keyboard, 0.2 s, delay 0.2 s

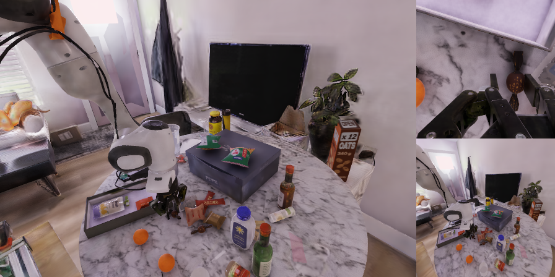R -163 563 511, -1 100 0, 74 1 67, 37. Camera 588, -3 47 88, 100 6 0

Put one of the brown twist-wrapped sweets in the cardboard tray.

-
